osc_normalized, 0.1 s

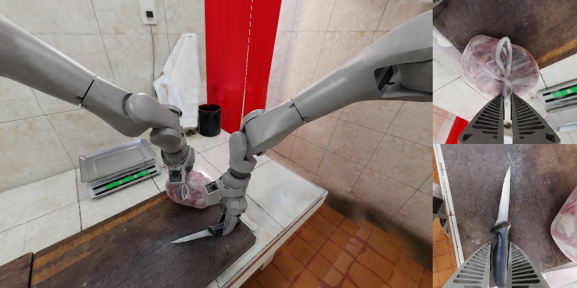R 416 2 68, -6 16 -99, 93 37 0, 33. L 583 154 177, 53 4 -85, -9 100 -1, 14. Base. Camera 55 28 643, 84 0 -54, 0 -100 0

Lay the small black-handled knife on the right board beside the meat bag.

[0.000, 0.000, -0.007, 0.000, 0.000, 0.000, 1.00, -0.001, 0.000, -0.014, -0.001, 0.004, 0.001, 1.00, 0.000, 0.000, 0.000]
